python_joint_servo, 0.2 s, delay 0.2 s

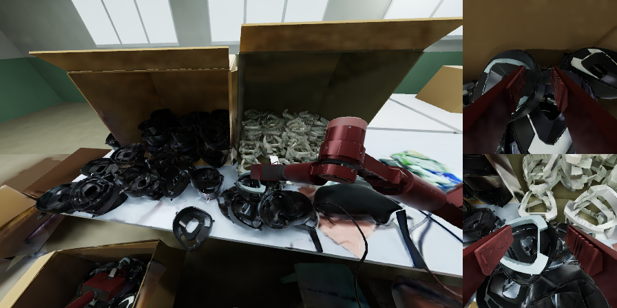R joints 18 65 30 -117 41 98 72, 649 -120 911, 64 17 -75, 8 -99 -15, 63. L joints 41 80 -144 -35 127 -43 -77, 425 658 282, 61 -11 -79, -16 -99 2, 29. Base. Camera 320 0 1305, 74 2 -67, 1 -100 -2
right.servo_j([0.322, 1.141, 0.516, -2.042, 0.720, 1.703, 1.253])
right.gripper.move(0.063)
left.servo_j([0.723, 1.401, -2.517, -0.602, 2.221, -0.749, -1.352])
left.gripper.move(0.029)
base.move(0.000, 0.000, 0.000)

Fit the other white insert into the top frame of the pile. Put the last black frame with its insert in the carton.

right.gripper.move(0.064)
left.servo_j([0.845, 1.459, -2.414, -0.950, 2.288, -0.858, -1.635])
left.gripper.move(0.028)
